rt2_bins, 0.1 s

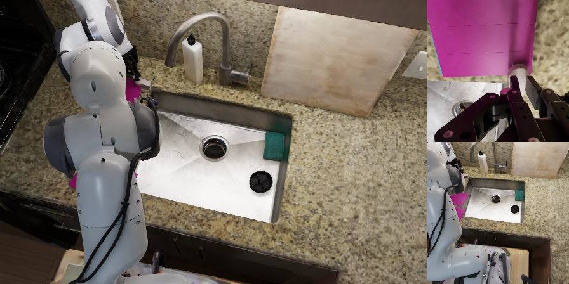R 715 191 59, -2 -22 -97, 100 -5 -1, 12. Camera -3 -165 1023, 46 5 -89, 12 -99 0

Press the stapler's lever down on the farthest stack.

0 128 128 126 128 128 128 219
